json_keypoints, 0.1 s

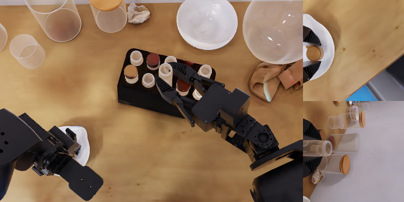R 388 -32 151, 64 75 -17, 76 -65 1, 28. L 230 189 39, 0 0 -100, -77 64 0, 28. Camera 149 -4 858, 25 0 -97, 0 -100 0
{"right": {"points": [311.4, -122.4, 171.4, 369.9, -16.9, 150.9, 406.1, -47.6, 151.2]}, "left": {"points": [230.1, 188.7, 159.0, 211.8, 203.9, 38.9, 248.9, 173.2, 39.0]}}

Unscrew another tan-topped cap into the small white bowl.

{"right": {"points": [311.6, -122.4, 171.8, 380.4, -25.8, 151.2, 395.7, -38.7, 151.3]}, "left": {"points": [229.3, 188.6, 156.8, 204.2, 209.0, 36.9, 252.8, 168.2, 36.6]}}
